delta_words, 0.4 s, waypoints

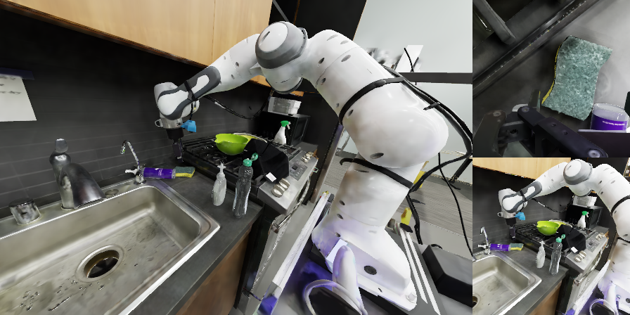R -241 329 699, 18 98 7, 27 2 -96, 88. Camera 382, 5 38 92, 99 -13 0

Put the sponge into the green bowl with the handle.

R right 11 down 69 away 2 tipaway 2 cw 4 tipleft 6
